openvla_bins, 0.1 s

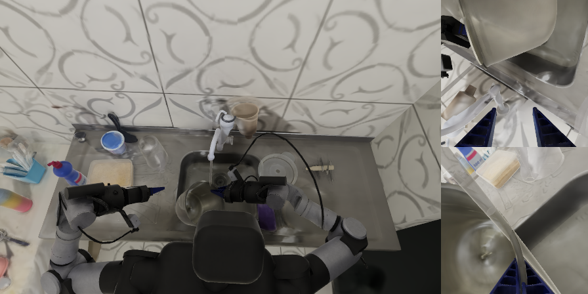R -33 185 1042, -90 -2 43, 40 -40 82, 4. L -228 156 906, 66 1 75, -75 15 65, 40. Camera 1128, 2 -48 -88

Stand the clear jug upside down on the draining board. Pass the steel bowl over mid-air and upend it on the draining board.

126 128 128 128 126 127 0 129 131 126 123 131 129 99
